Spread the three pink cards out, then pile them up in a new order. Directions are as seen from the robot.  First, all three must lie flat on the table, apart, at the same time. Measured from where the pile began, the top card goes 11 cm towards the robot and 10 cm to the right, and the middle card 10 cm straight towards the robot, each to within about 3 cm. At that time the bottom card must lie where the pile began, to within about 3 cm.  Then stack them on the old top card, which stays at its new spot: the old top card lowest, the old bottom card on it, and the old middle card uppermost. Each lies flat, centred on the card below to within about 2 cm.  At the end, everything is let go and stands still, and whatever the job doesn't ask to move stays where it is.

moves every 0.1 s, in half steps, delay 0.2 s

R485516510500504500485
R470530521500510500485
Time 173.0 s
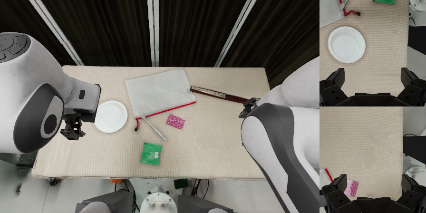C566 R572637283500600499494499400085e565553166 L446636290498600501494501400085e442553171

R454546529500510500488
R452548532500510500500
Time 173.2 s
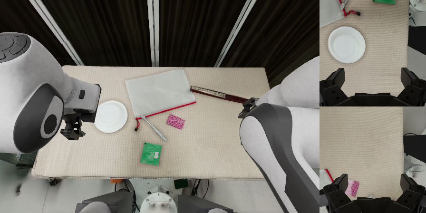C566 R570640285500600499490499400072e565552168 L446636290498600501494501400085e442553171

R462540528500508500500
R462542528500508500500
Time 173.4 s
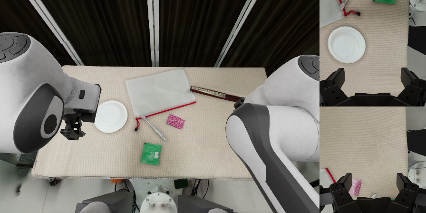C566 R565645288500600499487499401070e565550173 L446636290498600501494501400085e442553171

R458544530500508500500
R455546529500508500500
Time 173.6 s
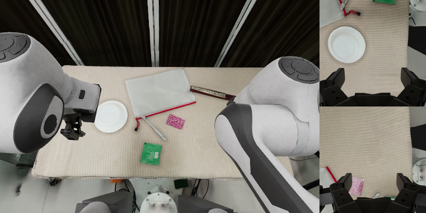C566 R561649291500600499484499401070e565548178 L446636290498600501494501400085e442553171

R455548529500508500500
R458548530503508501500
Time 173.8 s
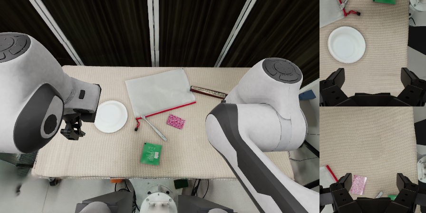C566 R557654294500600499481499402070e564547183 L446636290498600501494501400085e442553171

R458548530500508500500
R458550530500508500500
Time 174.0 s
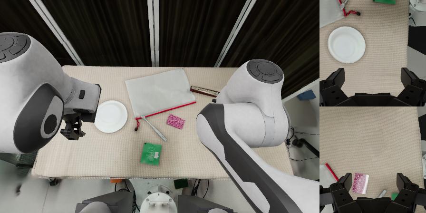C566 R552659296500600499479499402070e564546189 L446636290498600501494501400085e442553171

R458548530500508500500
R461550526500508500500
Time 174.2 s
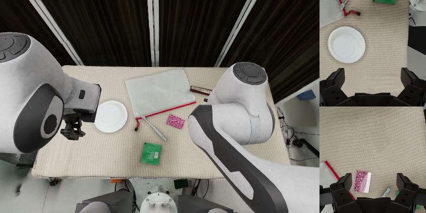C566 R548664299500600499476499403070e563545196 L446636290498600501494501400085e442553171

R463552526500508500500
R462552530502508499500
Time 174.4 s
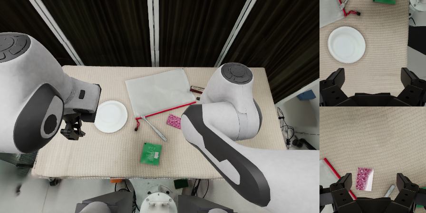C566 R544669302500600499473499404070e563545203 L446636290498600501494501400085e442553171

R464552527502506499500
R465554525500506500500
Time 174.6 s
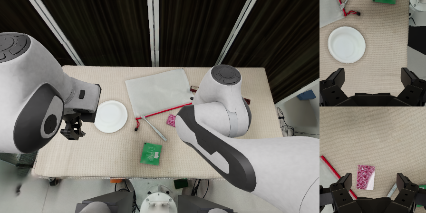C566 R540675305499600500470500405070e562545210 L446636290498600501494501400085e442553171

R465554525500508500500
R467556526499508498500
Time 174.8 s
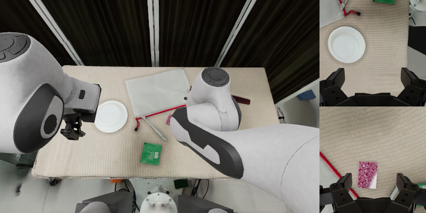C566 R536680307499600500468500405070e562546217 L446636290498600501494501400085e442553171

R470550521499508498500
R477540518502506499500
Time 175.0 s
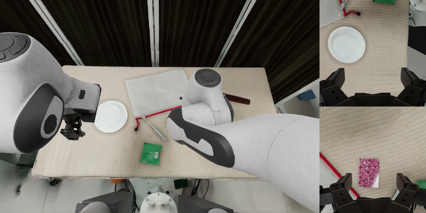C566 R533686309500600499465499406070e562548225 L446636290498600501494501400085e442553171

R484532513502504499500
R487528510500504500500
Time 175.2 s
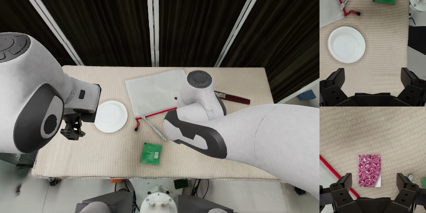C566 R530690311500600500463500407070e561550230 L446636290498600501494501400085e442553171

R489522511
R491518510
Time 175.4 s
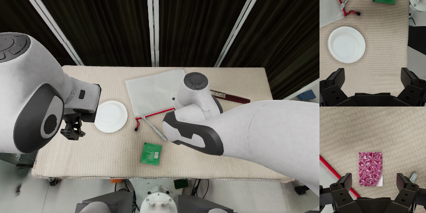C566 R529693311500600500462500408070e561551233 L446636290498600501494501400085e442553171

R493516505
R493516503
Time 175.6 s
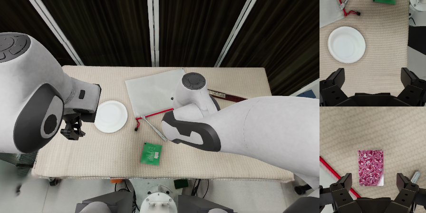C566 R528695313500600500461499408070e561552236 L446636290498600501494501400085e442553171

R494514507
R496514506
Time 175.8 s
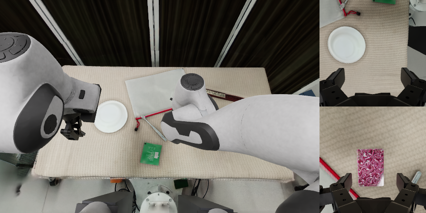C566 R527697313500600500461499408070e561553237 L446636290498600501494501400085e442553171

R496514506
R497508503
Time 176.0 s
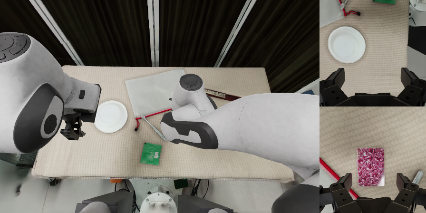C566 R527698313500600500461499408070e560554239 L446636290498600501494501400085e442553171

R499502503
hold
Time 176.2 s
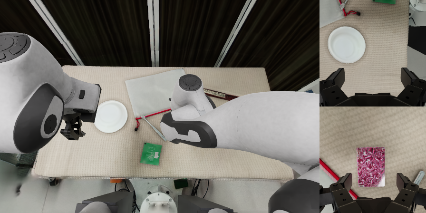C566 R527699313500600500461499408070e560554239 L446636290498600501494501400085e442553171

hold
hold
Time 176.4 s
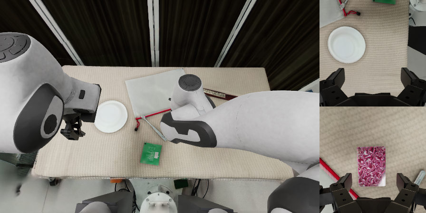C566 R527699314500600500461500408070e560554240 L446636290498600501494501400085e442553171

R503518501
R504534505500498500500
R502544506
R502538506502498499500
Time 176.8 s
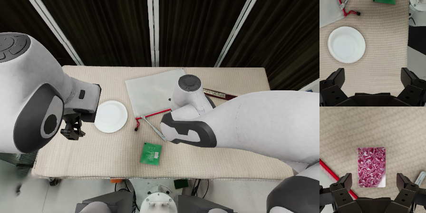C566 R527701313500600499462499408070e560556242 L446636290498600501494501400085e442553171

R501526504
R499516503500498500500
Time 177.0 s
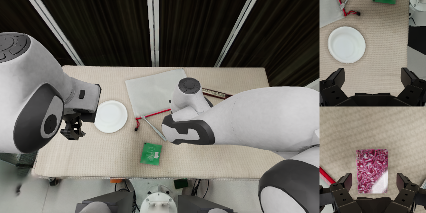C566 R528706314500600500463500407070e560558245 L446636290498600501494501400085e442553171

R499516503
R500516504
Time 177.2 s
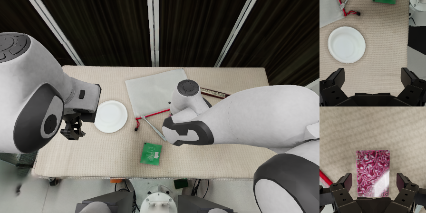C566 R527708314500600500463500407070e559559247 L446636290498600501494501400085e442553171

R501516502
R501512502
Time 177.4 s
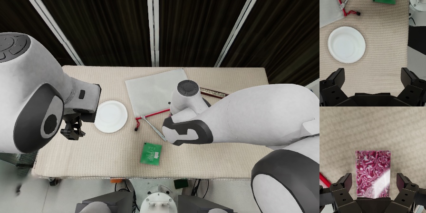C566 R528709314500600500463500407070e559559248 L446636290498600501494501400085e442553171

R499508503
R497508503
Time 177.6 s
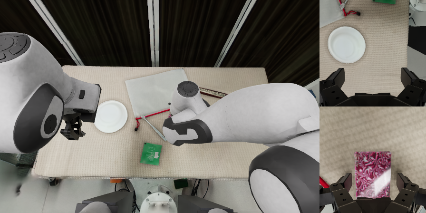C566 R528710314500600499463499407070e559560249 L446636290498600501494501400085e442553171

R498512501
R501512502
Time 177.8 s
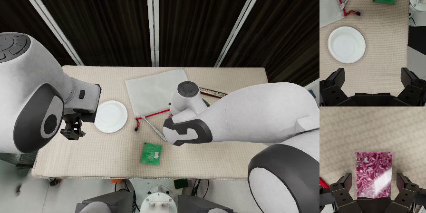C566 R528711314500600500463500407070e559560249 L446636290498600501494501400085e442553171

R501508502
R501506502
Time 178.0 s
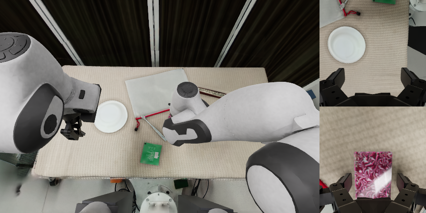C566 R528711314500600500463500407070e559561250 L446636290498600501494501400085e442553171

R501506502
R501506502
R501506502
R501506502
R501506502
R501506502
R501506502
R501506502
R501506502
R501506502
R501506502
R501500502
R500492500498500501500
R501492502494500502500
R501494502493500503500
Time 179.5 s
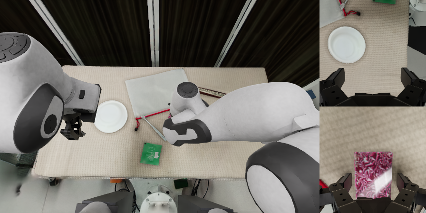C566 R528711314500600500463500407070e559561249 L446636290498600501494501400085e442553171

R501500502494500502500
hold
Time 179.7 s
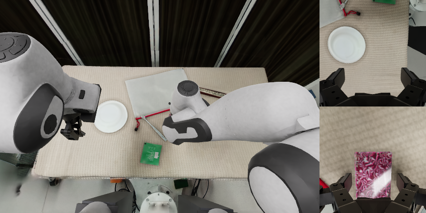C566 R528710315500600497463497407070e560560249 L446636290498600501494501400085e442553171

R495502498499500503481
R498500501501500502481
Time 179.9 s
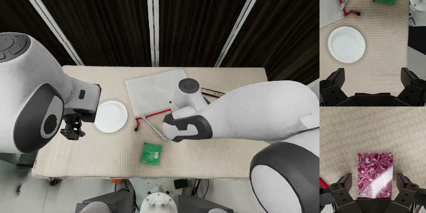C566 R528710314500600496463496407070e560561250 L446636290498600501494501400085e442553171

R498498501501500502485
R499500498500500500494
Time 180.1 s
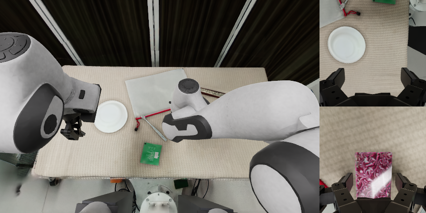C566 R528710315499600496463496407057e560561250 L446636290498600501494501400085e442553171

R499498496
R499496498
